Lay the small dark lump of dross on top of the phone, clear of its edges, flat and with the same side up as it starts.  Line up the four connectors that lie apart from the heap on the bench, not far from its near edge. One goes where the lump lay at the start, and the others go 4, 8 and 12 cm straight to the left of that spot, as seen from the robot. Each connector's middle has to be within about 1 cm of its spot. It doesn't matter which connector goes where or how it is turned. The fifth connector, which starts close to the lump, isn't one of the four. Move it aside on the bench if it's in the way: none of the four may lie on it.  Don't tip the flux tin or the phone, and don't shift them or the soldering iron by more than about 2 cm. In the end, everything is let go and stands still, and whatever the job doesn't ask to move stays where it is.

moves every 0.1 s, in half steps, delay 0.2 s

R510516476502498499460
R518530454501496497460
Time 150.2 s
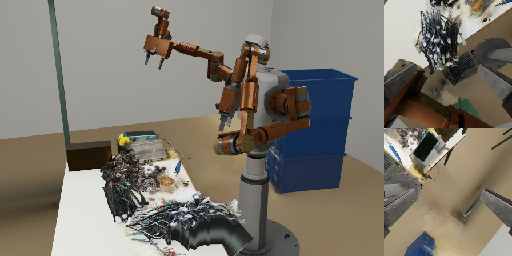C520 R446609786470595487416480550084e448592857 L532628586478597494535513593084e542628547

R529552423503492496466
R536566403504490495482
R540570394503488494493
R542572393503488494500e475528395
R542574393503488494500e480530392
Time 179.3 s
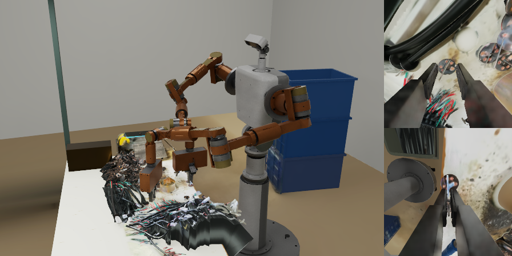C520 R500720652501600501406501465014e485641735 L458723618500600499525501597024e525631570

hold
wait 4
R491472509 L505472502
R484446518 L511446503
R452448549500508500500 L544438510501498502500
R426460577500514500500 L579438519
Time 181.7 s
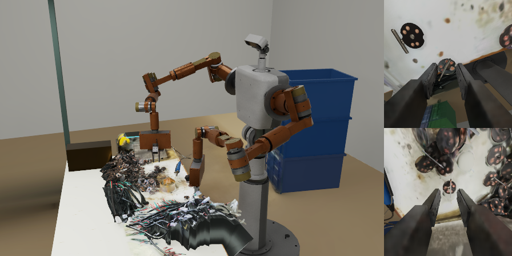C520 R456715699501600500400501496020e447644783 L507723631499600500516501599024e539636554

R496530502500500500514 L500500500500500500508
R499534503
R501532502
R500524500 L500474500
R500518500 L500450500e501490497
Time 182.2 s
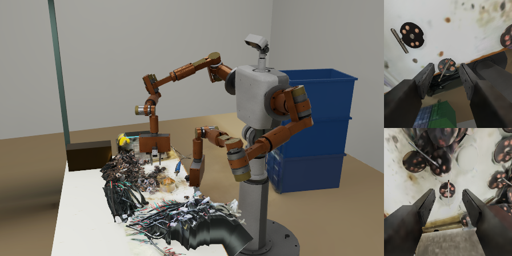C520 R455721699501600500400501496034e448646784 L507723631499600500516501599032e539635553

R500510500 L496420493e504476491
L499402485
L496394468
L496398455
L496406438
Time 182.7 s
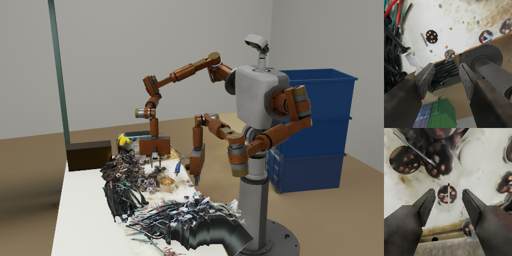C520 R455723699501600500400501496034e448647784 L508703628500600500516500599032e541628550

L496412429e546466459
L496418429e545474462
L496426434
L497442449
L498458462
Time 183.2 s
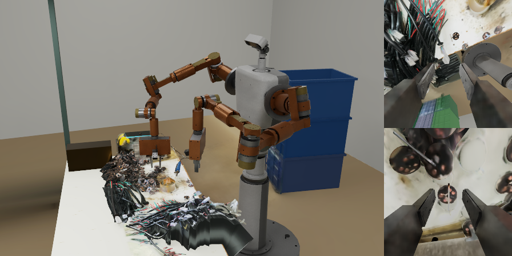C520 R455723699501600500400501496034e448647784 L507681611500600500517500599032e551618541

L499480482
L498494496
hold
hold
R500498500500500500495
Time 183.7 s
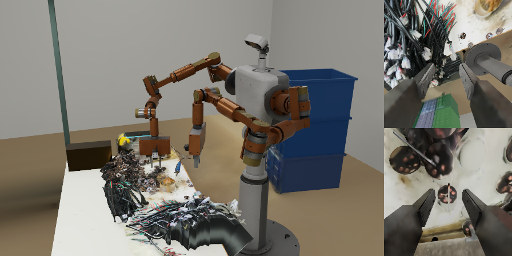C520 R455723699501600500400501496034e448647784 L507675606499600500516500599032e555615538

R500498500500500500495
R501500502500500500493
R500500500500500500493
R500500500500500500493
R500500500500500500493
R500500500500500500493
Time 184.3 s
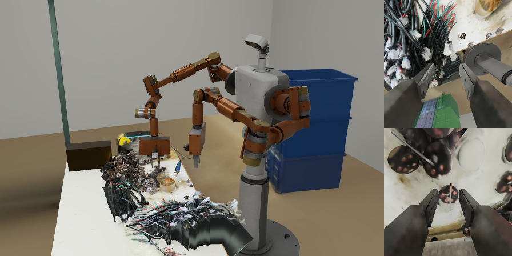C520 R455723699500600500400500496024e448647784 L507675606499600500516500599032e555615538

R500500500500500500495
R500500500500500500495
R500500500500500500507
hold
hold
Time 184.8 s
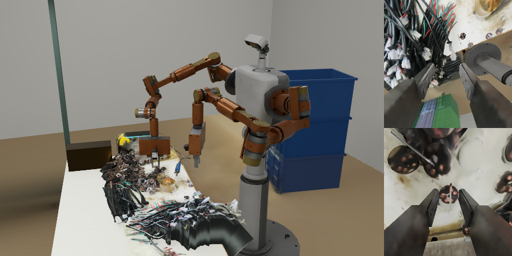C520 R455723699500600500400500496024e448647784 L507675606499600500516500599032e555615538

R504472495
R509446491
R531438460498502501500
R551440434496504502500
R569460413491506500500
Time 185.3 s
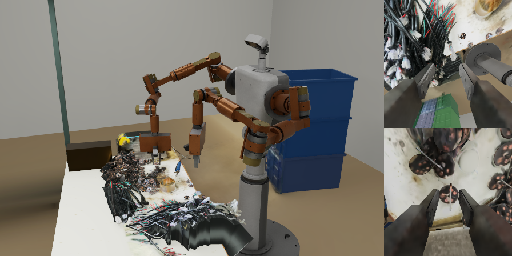C520 R458715697500600501400500497024e450644779 L507675606499600500516500599032e555615538

R573482408489510501500
R578496405489510501500
R578500405489508501500
R578500405489510501500
R578498405489510501500
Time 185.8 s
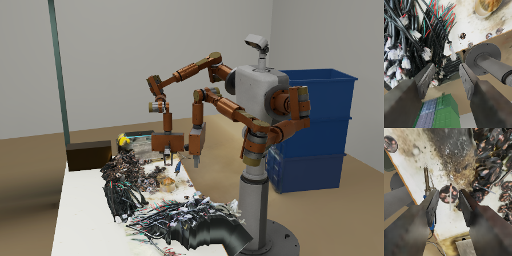C520 R477710673499600492400499505024e459643762 L507675606499600500516500599032e555615538

R578500405488508500500
R578502405488510500500
R571516413491510500500
R568528420491508500500
R547542447
